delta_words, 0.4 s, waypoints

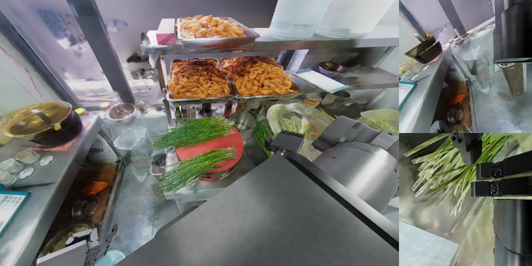R 509 707 495, 27 96 -4, -96 26 -8, 13, tips -109 -57 137, -102 -71 134, -77 -85 133, -52 -80 41, -35 -101 41. L -520 716 39, -68 36 64, 69 3 72, 168, tips -105 4 160, -204 186 113, -181 211 113, -46 83 41, -28 103 40. Base. Head -32 48. Camera 776, 0 74 67, 100 0 0

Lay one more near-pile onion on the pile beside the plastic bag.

R left 1 up 1 near 1 tipaway 0 open 12t501503503i494494505m490489507r500500500l500500499 L right 0 tipaway 0t500500500i500500500m500500500r500500500l500500500 B500500500 E500500
